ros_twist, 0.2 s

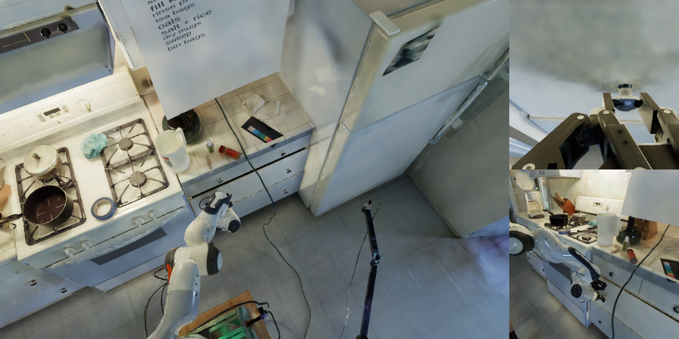R 665 -354 -355, 70 4 -71, 6 -100 1, 32. Camera -61 -250 1436, 42 -20 -89, -43 -90 0

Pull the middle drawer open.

twist: {linear: {x: -0.150, y: 0.000, z: 0.001}, angular: {x: 0.00, y: 0.13, z: 0.00}}
gripper: {position: 0.000}
